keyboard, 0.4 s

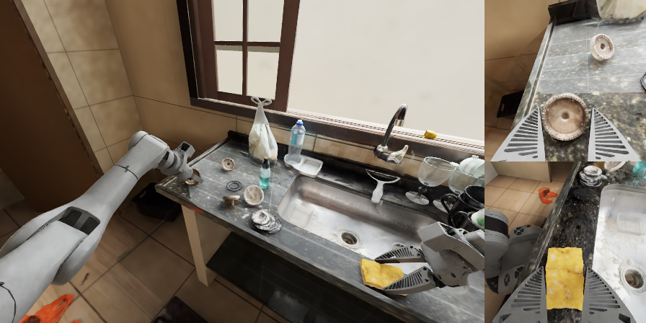R 403 563 287, -54 82 17, 29 0 96, 74. L -228 551 719, 12 77 63, 87 23 -44, 89. Base. Camera 584, 0 55 84, 100 0 0

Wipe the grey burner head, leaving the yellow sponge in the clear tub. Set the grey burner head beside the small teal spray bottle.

R> x29 L> a3 f1 x17
